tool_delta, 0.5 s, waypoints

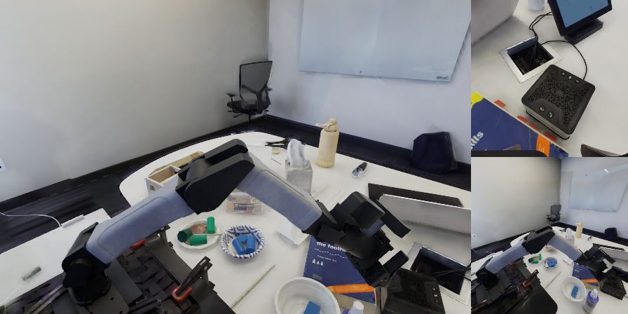R 325 531 427, 79 61 11, 13 1 -99, 74. Camera 661, -1 44 90, 100 3 0

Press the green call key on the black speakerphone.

R532500483500507500500
